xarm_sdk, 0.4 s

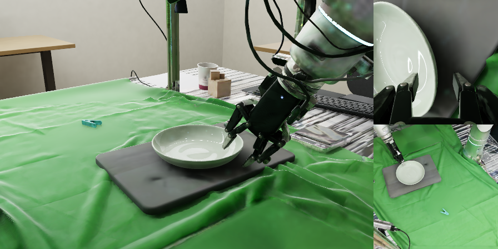R 519 -136 45, -14 53 -84, 22 -81 -54, 44. Camera 17 -576 362, 60 71 -36, 76 -64 0
arm.set_servo_cartesian([519.4, -136.3, 45.0, -147.0, -0.1, 15.2])
arm.set_gripper_position(403)

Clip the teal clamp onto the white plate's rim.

arm.set_servo_cartesian([520.9, -145.6, 59.9, -147.0, -0.1, 15.2])
arm.set_gripper_position(401)
